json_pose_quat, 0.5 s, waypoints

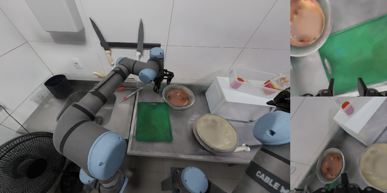R 216 -474 619, 73 -8 -68, -59 -58 -56, 0. L 511 -80 355, 11 -12 -99, -96 26 -14, 40. Camera -65 -21 938, 65 4 -76, 7 -100 0
{"right": {"position": [0.216, -0.474, 0.619], "rotation": [0.147, -0.809, 0.431, -0.372], "gripper": 0.000}, "left": {"position": [0.511, -0.080, 0.355], "rotation": [0.008, -0.603, 0.794, -0.079], "gripper": 0.040}}

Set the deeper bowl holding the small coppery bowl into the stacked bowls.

{"right": {"position": [0.216, -0.474, 0.620]}, "left": {"position": [0.510, 0.107, 0.404], "rotation": [-0.006, -0.809, 0.573, -0.131]}}
